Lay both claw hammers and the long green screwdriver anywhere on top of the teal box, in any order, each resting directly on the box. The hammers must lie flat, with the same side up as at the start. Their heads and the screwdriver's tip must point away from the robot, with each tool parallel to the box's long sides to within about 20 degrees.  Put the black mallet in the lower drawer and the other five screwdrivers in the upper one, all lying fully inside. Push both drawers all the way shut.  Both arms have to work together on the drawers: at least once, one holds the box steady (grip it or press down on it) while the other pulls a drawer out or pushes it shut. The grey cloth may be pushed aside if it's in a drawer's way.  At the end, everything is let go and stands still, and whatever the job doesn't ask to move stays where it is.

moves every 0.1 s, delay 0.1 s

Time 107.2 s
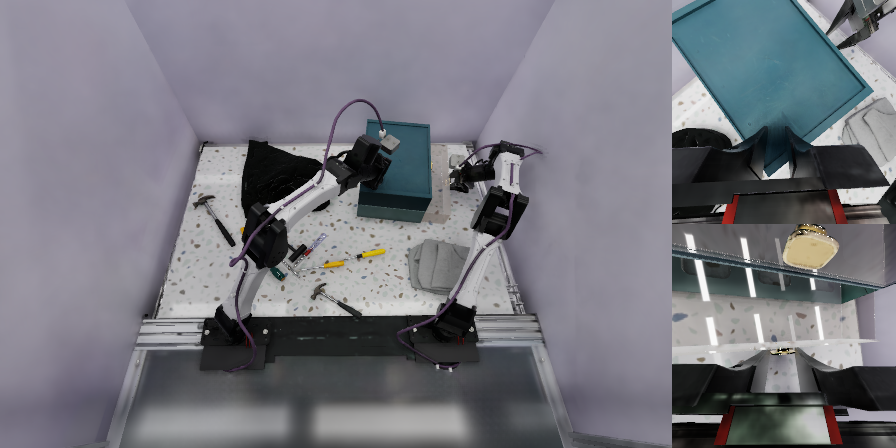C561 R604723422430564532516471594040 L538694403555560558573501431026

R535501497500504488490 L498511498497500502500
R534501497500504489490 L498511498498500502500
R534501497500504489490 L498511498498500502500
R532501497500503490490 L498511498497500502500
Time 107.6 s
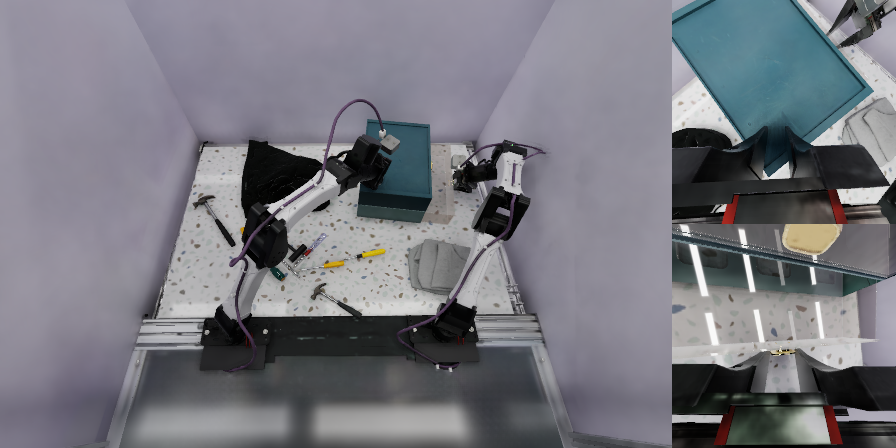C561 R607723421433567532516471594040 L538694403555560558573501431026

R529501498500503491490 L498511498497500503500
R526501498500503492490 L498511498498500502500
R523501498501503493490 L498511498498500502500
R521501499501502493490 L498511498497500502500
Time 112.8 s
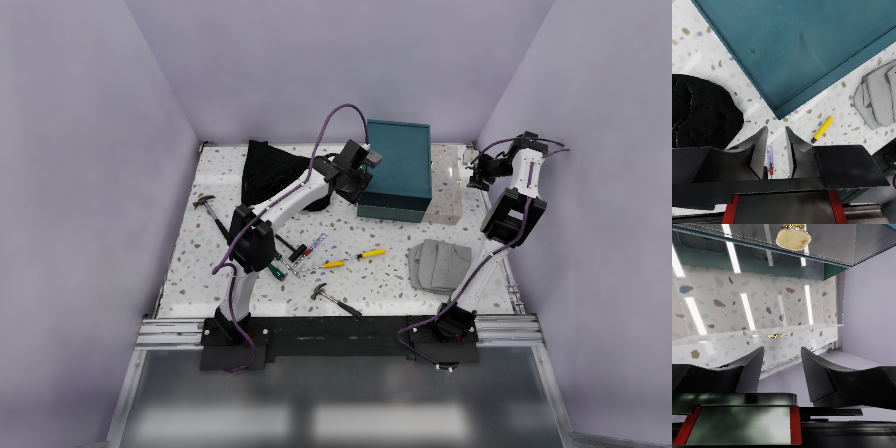C561 R616706417446572543518460590060 L516703388536584541575500434026

R451474472492501502500 L469451515509488485500
R454481477492500501500 L479438518513490482500
R464486485494499500500 L496429525518492480500
R475495489495499500500 L509433528519495481500
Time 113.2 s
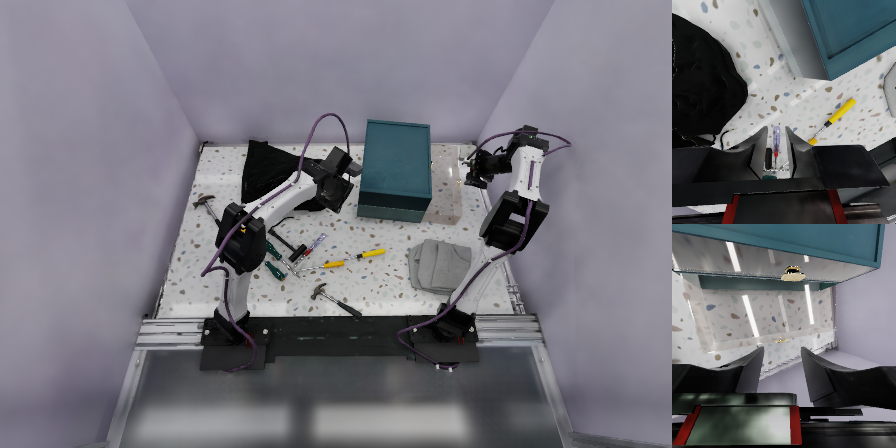C561 R607697412447573543521462590060 L501707384528589535581498441026

R471494483493500501500 L500442523516494482500
R461488476492501501500 L487447520514491483500
R452477471493501500500 L473447517513489484500
R454475475495500500500 L478441522516489483500
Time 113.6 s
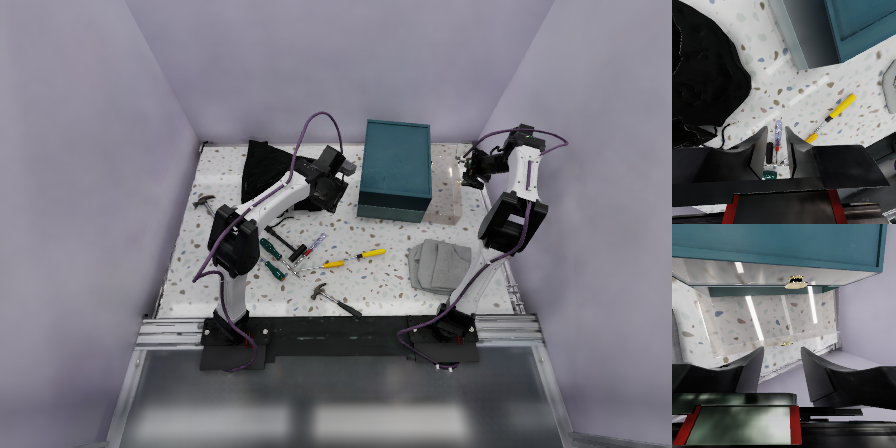C561 R605697410447574542524466591060 L497708382527590533582497443026

R455473475495501500494 L478439522517489483500
R457479474493502500494 L478443520516490484500
R454484470490503500500 L472449517515489485500
R458488473491502500500 L478451520515490486500
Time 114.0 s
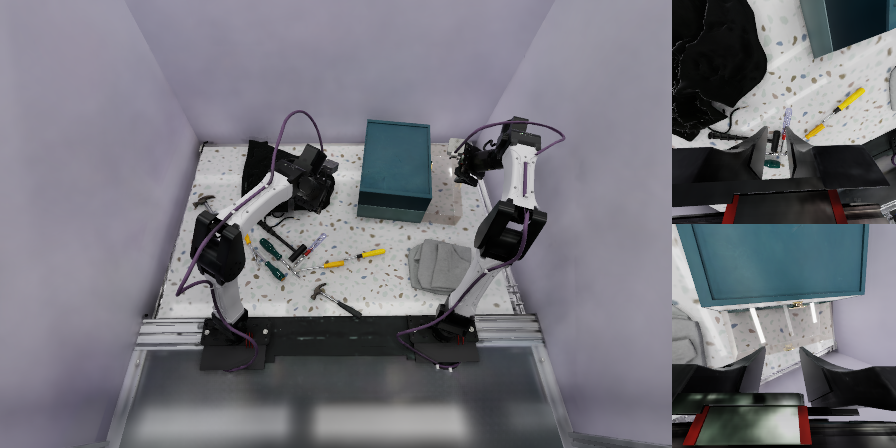C561 R595687405449574543525465590055 L486705380525591534587495450026

R456487472492502500500 L476451520515490486500
R456488469491503501500 L475451519516490487500
R452488467490503500500 L468454516515489487500
R458490472492502500500 L474454518516490488500
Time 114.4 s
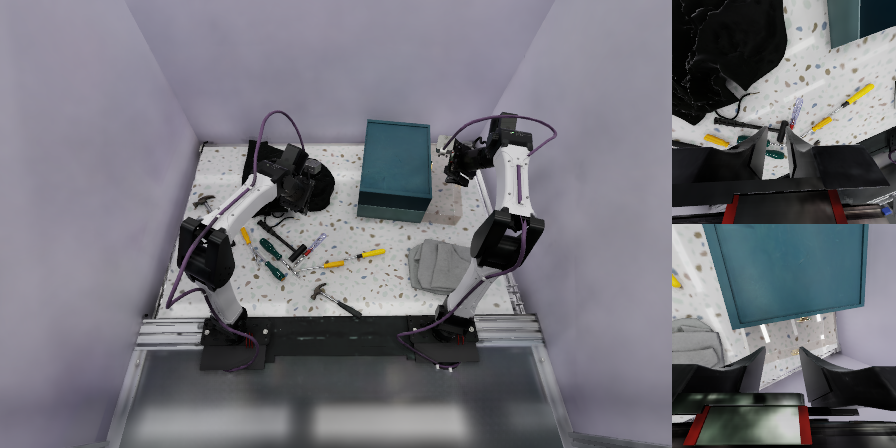C561 R584681400450576542528469591055 L473704377522592533591492459026

R457493472492503500500 L474454519517491489500
R457498470490504500500 L474456519517491490500
R452500469490505500500 L467459516516490490500
R457499474492503499500 L472458519517492491500
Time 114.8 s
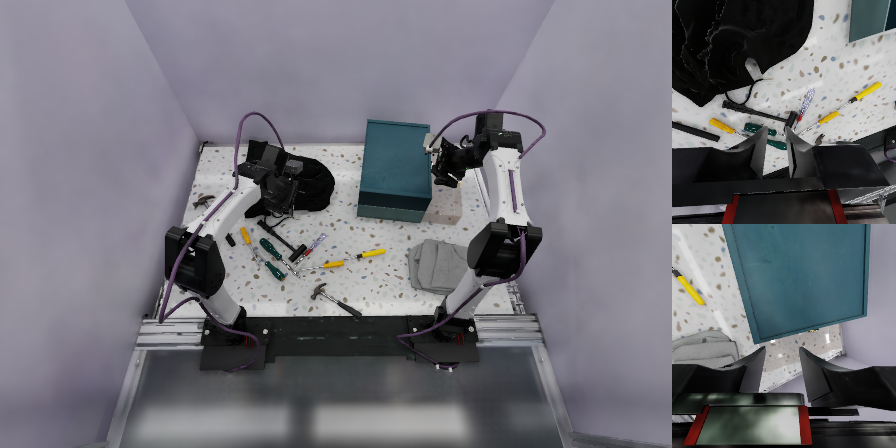C561 R574677395450577540531472591055 L464703375521592532594490467026

R458501475493504499494 L471458519517493492500
R459503477493505499494 L470459519518493493500
R454508476492506499495 L463462516517492493500
R459507478493504499500 L469463518517493494500
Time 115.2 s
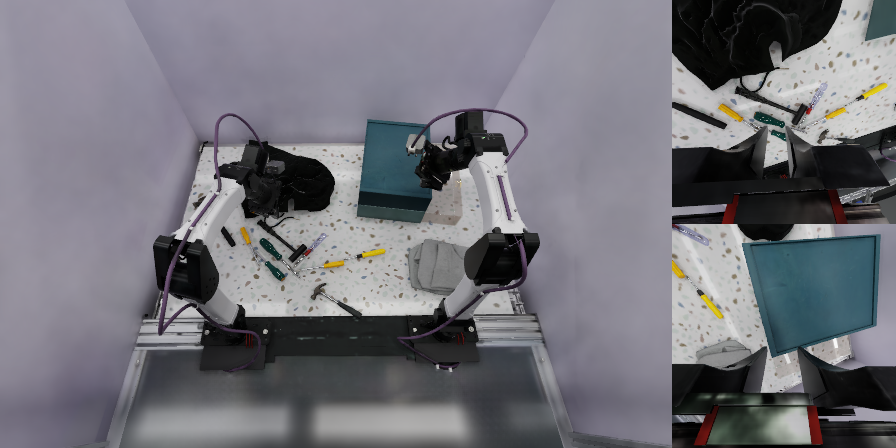C561 R563676391451579538533477591050 L453701372519593531596488476026

R461509480494505498500 L469462518518494495500
R462511481495506498500 L468463518518494496500
R456515480495506498500 L460464517518493496500
R461512481496504498500 L465464519519493497500
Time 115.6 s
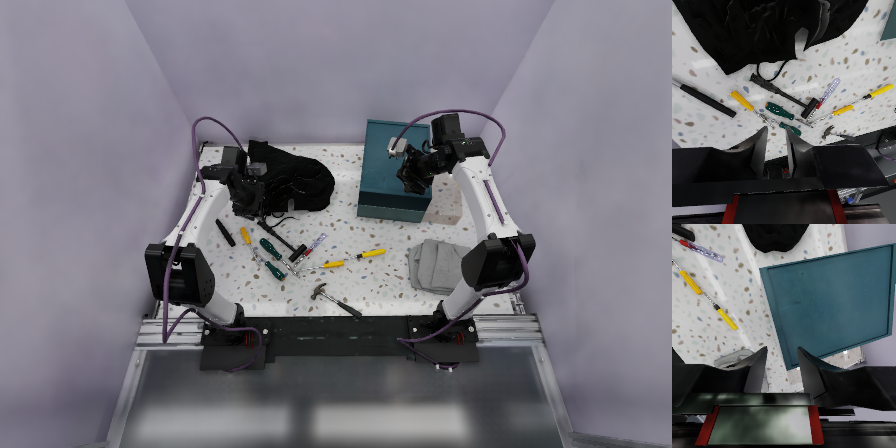C561 R549678387453581535537482591049 L440700369517594530598486486026

R463513484497505498500 L465465518519494498505
R464515486497506498500 L465466517518494499505
R459519484496506498500 L458466516518493499500
R464516484497504498500 L462467518519493500500
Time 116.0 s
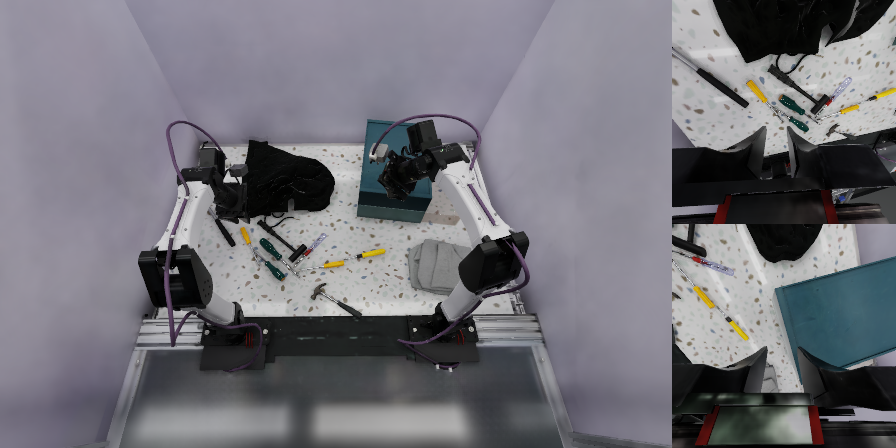C561 R538682384454582534540485590049 L429700366516594529599485495030

R464518486497505498494 L462466518519494501500
R464522487496506498494 L461465519520495502500
R459526486495506497495 L454465517519493502500
R463526486495504497500 L458464520520494503500
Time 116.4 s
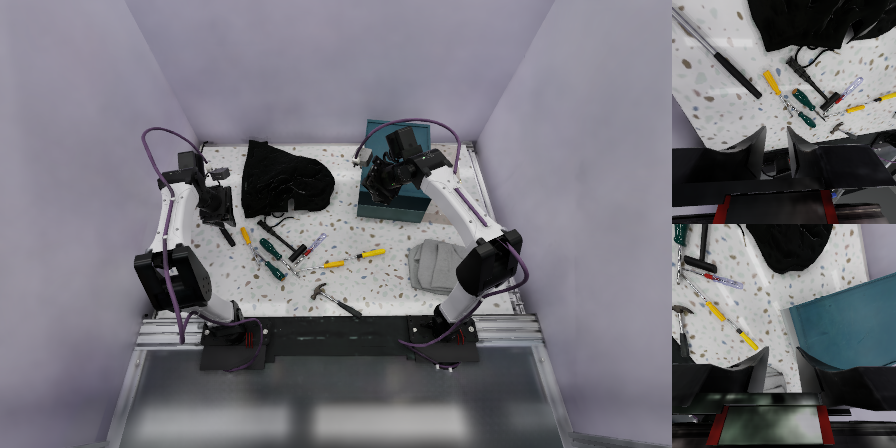C561 R529683382454582535543486589044 L420700363515595527599484502030

R464529487495504497500 L457464522520494504500
R464529488495505497500 L455463524520495505500
R459530487495506497500 L447464523520493506500
R463528486496504496500 L452467524519494507500
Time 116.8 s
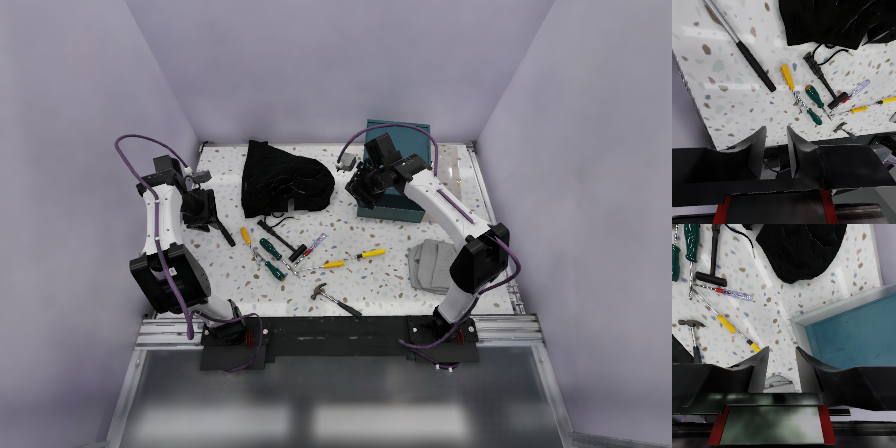C561 R519688380455583534546489588043 L410699360514595528598483510030

R463526487496505497500 L452469522519494507500
R463521488498505497500 L451468522518494508500
R457521488498505498500 L443467521518493508500
R462517489499504498500 L447467521518493509500
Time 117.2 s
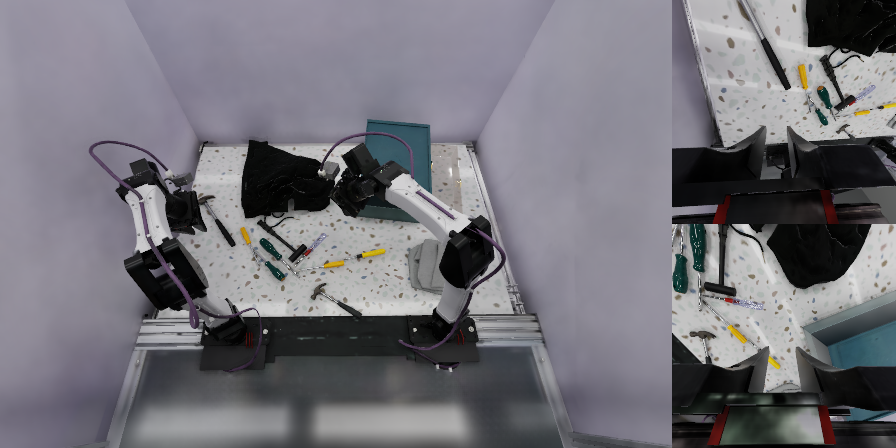C561 R508695377458585531549493587043 L400698358513595527597482517030

R461516489499504498494 L462469523518497510500
R461516489499505498494 L476469525519500510500
R454517488499505498500 L481468527519500510500
R462517487499504498500 L481468528519500510500
